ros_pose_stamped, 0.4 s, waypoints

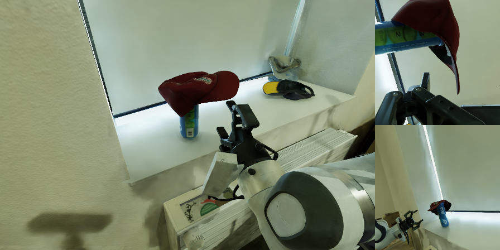R 500 137 189, 83 -49 25, -26 5 96, 88. Camera 276 498 421, 60 -60 -53, -72 -70 -3
pose: {position: {x: 0.5001, y: 0.1371, z: 0.1886}, orientation: {x: 0.546, y: 0.277, z: 0.423, w: 0.668}}
gripper: {position: 0.0878}

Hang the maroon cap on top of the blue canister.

pose: {position: {x: 0.4754, y: 0.1457, z: 0.1952}, orientation: {x: 0.551, y: 0.279, z: 0.416, w: 0.667}}
